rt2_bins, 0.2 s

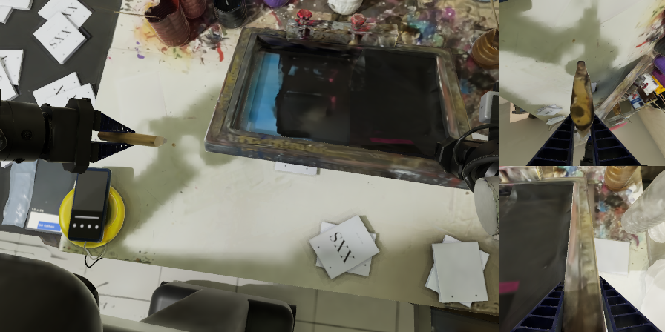R 400 -461 153, 50 0 -86, 1 -100 1, 42. L 325 120 184, 25 -56 -79, 96 2 30, 21. Camera 175 -177 875, 19 10 -98, 16 -98 -7

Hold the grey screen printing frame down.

0 116 128 100 128 111 128 154 134 115 127 131 137 128 255
